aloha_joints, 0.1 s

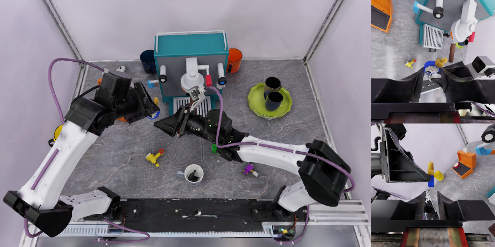R joints 54 86 50 37 -9 45, 230 110 268, 44 90 2, 63 -30 -72, 32. L joints -29 68 82 -59 -3 -45, 255 145 296, 64 -31 -70, 12 -86 49, 45. Camera -162 11 952, 49 3 -87, 1 -100 -2
[-0.506, 1.184, 1.435, -1.024, -0.053, -0.794, 0.54, 0.944, 1.501, 0.869, 0.640, -0.150, 0.790, 0.38]

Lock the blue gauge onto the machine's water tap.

[-0.506, 1.186, 1.437, -1.024, -0.053, -0.794, 0.00, 0.946, 1.517, 0.886, 0.640, -0.148, 0.792, 0.39]
